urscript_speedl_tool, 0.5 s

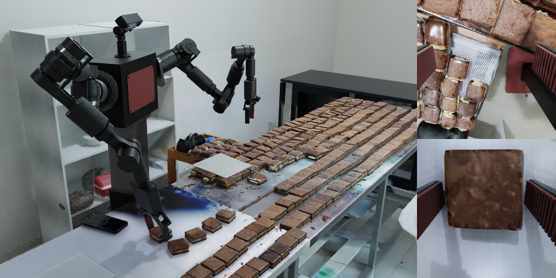R -168 832 1329, 19 96 19, 71 0 -70, 73. L 212 705 2203, 1 100 -1, -32 -1 -95, 86. Camera 846, 0 34 94, 100 0 0

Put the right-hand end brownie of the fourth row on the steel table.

speedl(in_tool([0.013, 0.000, -0.054, 0.00, 0.00, 0.00]), a=5) # right
rq_move(34) # right
speedl(in_tool([0.000, 0.000, 0.000, 0.00, 0.00, 0.00]), a=5) # left
rq_move(0) # left
